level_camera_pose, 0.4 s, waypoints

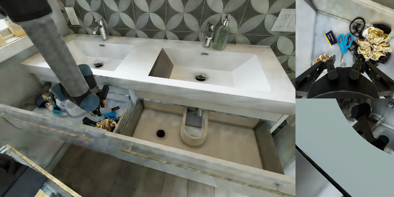R -326 649 574, 2 100 -1, -3 0 -100, 61. Camera 445, -5 70 71, 100 6 0
R418662394502600499497500400061

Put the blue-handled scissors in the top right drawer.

R419663394501600499498499400058
